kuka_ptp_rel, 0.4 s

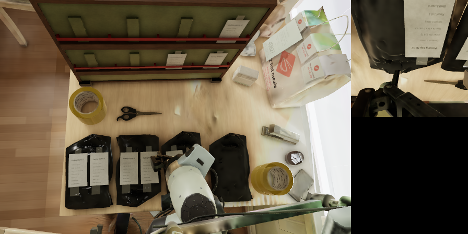R joints -3 77 63 -119 -101 145 16, 584 -191 98, 44 10 -89, -27 96 -3, 87. Camera 469 -108 899, 28 -9 -96, 14 -98 13

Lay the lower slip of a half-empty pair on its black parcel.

PTP_REL {A1 3.94, A2 5.20, A3 -0.90, A4 6.21, A5 -9.42, A6 8.31, A7 5.88}
GRIP(88.0)
